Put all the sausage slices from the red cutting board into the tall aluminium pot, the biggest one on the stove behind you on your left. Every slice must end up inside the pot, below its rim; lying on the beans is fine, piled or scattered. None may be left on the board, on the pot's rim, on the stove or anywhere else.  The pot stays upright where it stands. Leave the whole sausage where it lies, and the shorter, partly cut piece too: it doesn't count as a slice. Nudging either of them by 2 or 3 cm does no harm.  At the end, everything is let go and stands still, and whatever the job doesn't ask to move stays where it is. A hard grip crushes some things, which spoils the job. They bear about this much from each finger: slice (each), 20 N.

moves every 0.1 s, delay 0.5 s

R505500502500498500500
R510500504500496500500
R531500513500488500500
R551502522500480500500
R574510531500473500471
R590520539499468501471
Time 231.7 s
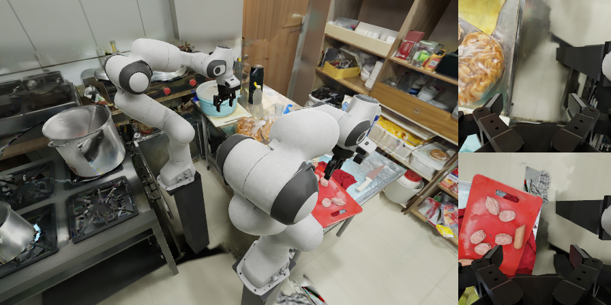C543 R607667403499600498426498432085e520581326 L495668527499600499426499433085e409581448

R587545539498469502475
R581566536496471502485
R557593527496479501494
R536610518496486501500
R518617511497492501500
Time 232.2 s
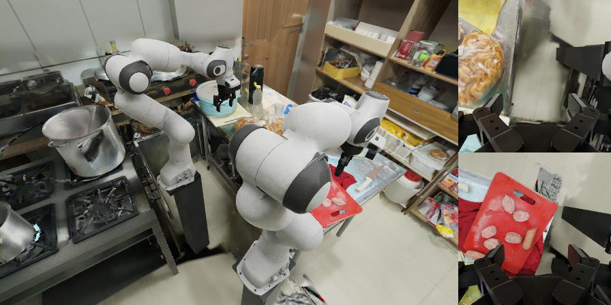C543 R619666409502600502441503420076e528578332 L495668527499600499426499433085e409581448

R507617506498496501500
R501602503
R500588502
R500560502
R500538503
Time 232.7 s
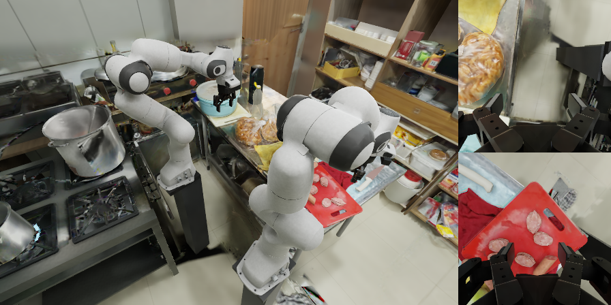C543 R642692418501600501465501406056e556575354 L495668527499600499426499433085e409581448

R500519505
R501508506
R501503506
R500503505
R500504505
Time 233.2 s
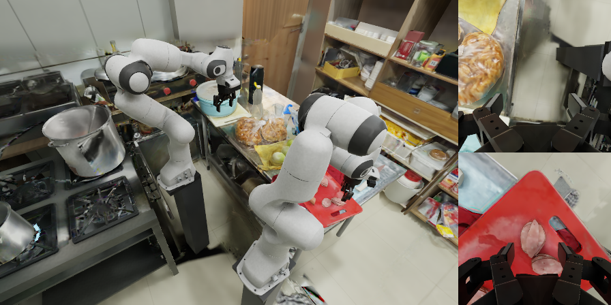C543 R643725418500600498467499406056e573582371 L495668527499600499426499433085e409581448

R499504504
R499504504
R500504502
R500504501
R501503500
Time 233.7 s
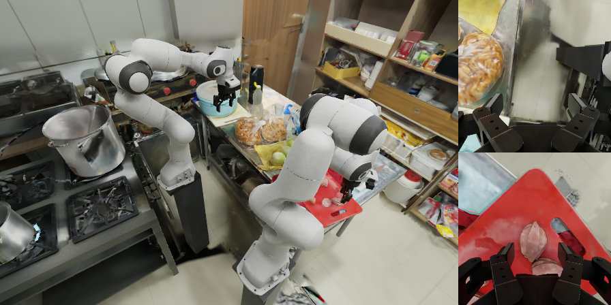C543 R643727418501600499467499406056e575583373 L495668527499600499426499433085e409581448

R501501500
hold
hold
hold
hold
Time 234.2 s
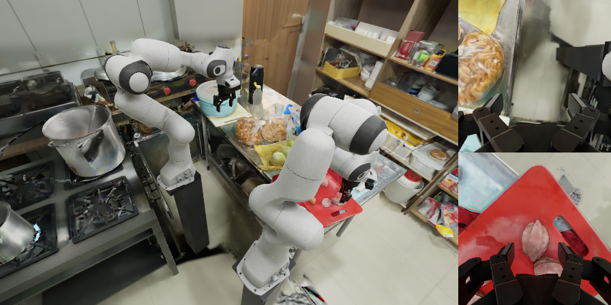C543 R643728419500600500467500406056e575583374 L495668527499600499426499433085e409581448

R499502500
R499504500
R498511500
R498518501
R498524501
R499527500
R500523500
R501517500
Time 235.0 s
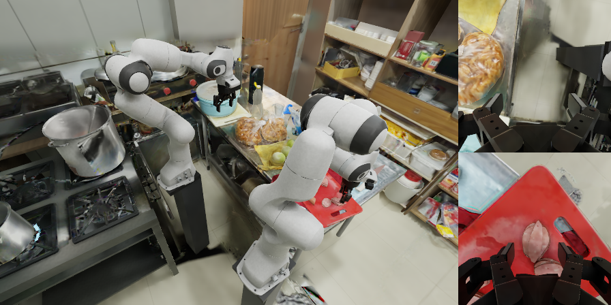C543 R643729419500600500467500406056e576584374 L495668527499600499426499433085e409581448

R502509501
R503503501
R503500501
R502499500
hold
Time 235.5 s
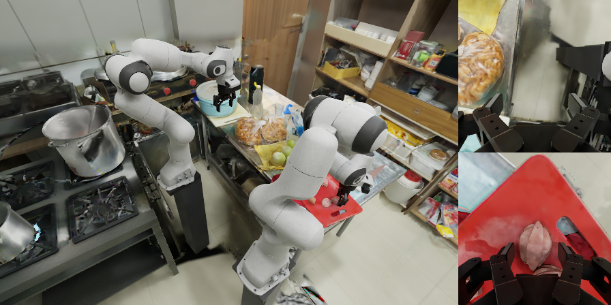C543 R642736419500600499467499406056e579587378 L495668527499600499426499433085e409581448

hold
R499500499501501501485
R499500500500500501485
R499500500500500500489
hold
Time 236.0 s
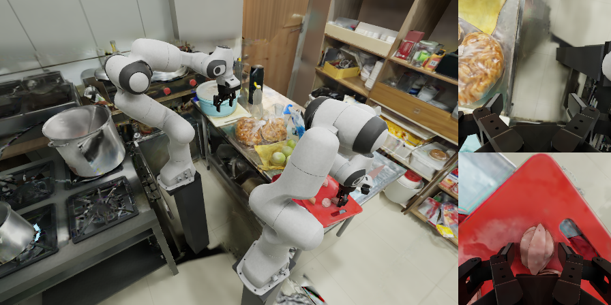C543 R643738420500600500467500406056e581588379 L495668527499600499426499433085e409581448

hold
hold
hold
hold
hold
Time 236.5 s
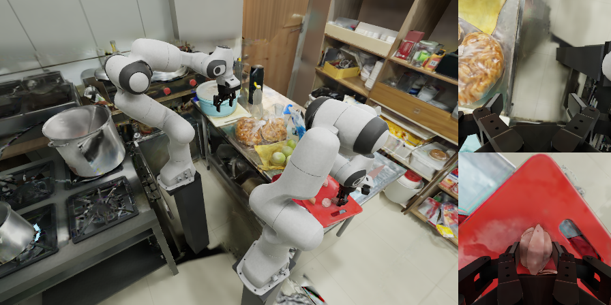C543 R643738420500600500467500406041e581588379 L495668527499600499426499433085e409581448

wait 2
R499496500
R500491499
R499479500
R499467500500502500500
R489463506500509501500
R479463512499517501500
R459472526499532501500
R461482521498527501500
R450490527498534501500
R463493515498527501500
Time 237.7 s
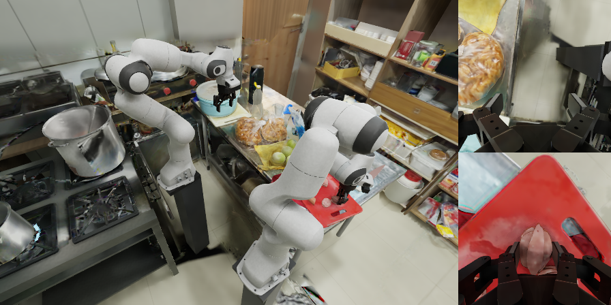C543 R643735421500600501467501406041e579587378 L495668527499600499426499433085e409581448

R458494521498535500500
R465493516498531500500
R456493526498539500500
R462492522499534500500
R455495528499539499500
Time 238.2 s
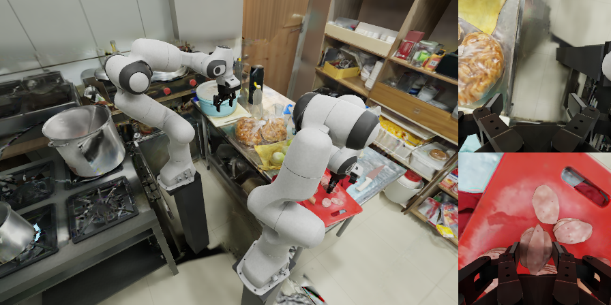C543 R631728433500600502439501421041e572583378 L495668527499600499426499433085e409581448

R449498534499545499500
R456507530499541499500
R465516525499533499500
R484524514499521499500
R498530506499513499500
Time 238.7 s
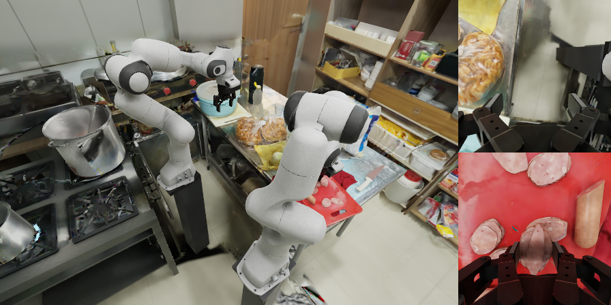C543 R615729445499600501412500452041e566583381 L495668527499600499426499433085e409581448

R506525502499508500500
R508519502500506500500
R507510504500505500500
R506504505501504500500
R505501505501504500500
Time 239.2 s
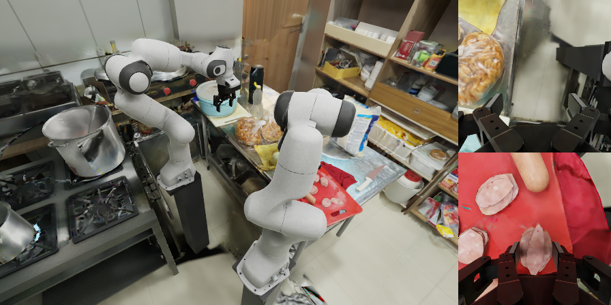C543 R599732455500600501401500489041e561585386 L495668527499600499426499433085e409581448

R505500504501504500500
R504500503501504500500
R504500503501504500500
R503500502500503500500
R502501502
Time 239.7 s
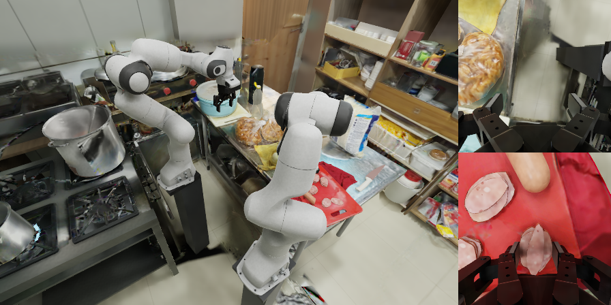C543 R599738454500600500400500492041e563588391 L495668527499600499426499433085e409581448

R501501501
hold
hold
hold
hold
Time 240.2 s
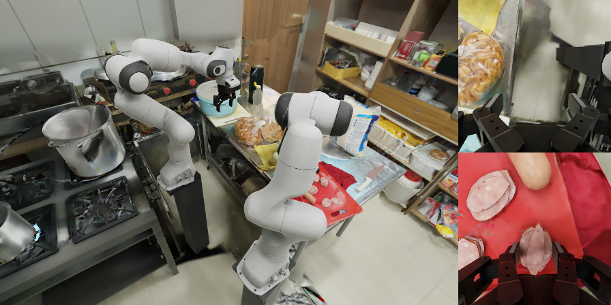C543 R600738455500600500400500495041e563588391 L495668527499600499426499433085e409581448

hold
R500499499500500500508
R500499499500500500508
R500499499500500500505
hold
hold
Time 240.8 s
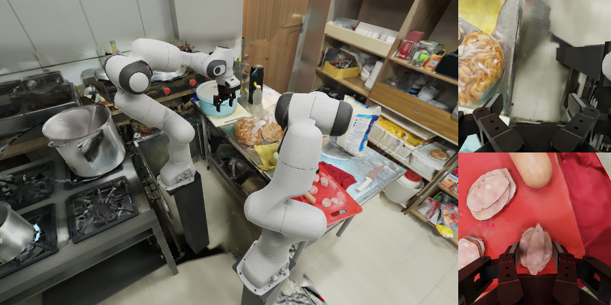C543 R601738455500600500400500496041e563588392 L495668527499600499426499433085e409581448

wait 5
R499494499
R499490499
R501477498500498501500
R502465496500497501500
R515463486500486500500
R527466474500476500500
R545477457500462499500
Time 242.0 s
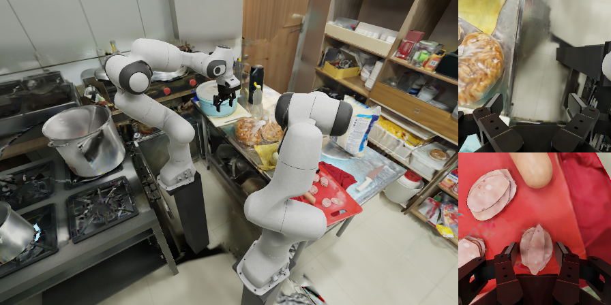C543 R601738455501600500400501496049e563588391 L495668527499600499426499433085e409581448

R540487456499466499500
R546494449499460499500
R532498459498467499500
R537499456499460500500
R530499464499465500500
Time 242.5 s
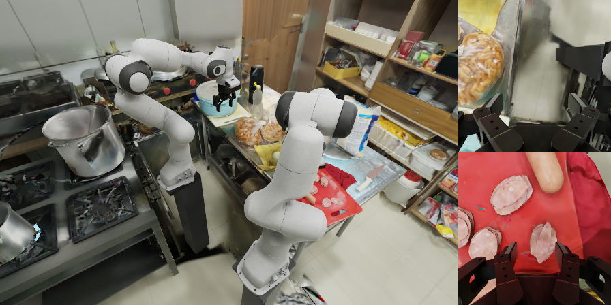C543 R606729454499600501401500484049e563584385 L495668527499600499426499433085e409581448

R539499457499458500500
R532499464499464500500
R536503462499462500500
R539507462499460500500
R531511471499466500500
